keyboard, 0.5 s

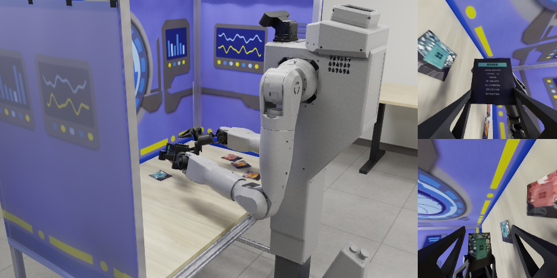R -134 756 1998, -98 21 1, 21 96 15, 88. L -150 761 1867, -26 20 94, 16 -96 24, 75. Camera 884, 0 34 94, 100 0 0

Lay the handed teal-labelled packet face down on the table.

R> a14 f24 w18 i16 e6 l19 L> a9 f24 s53 k22 j16 x6
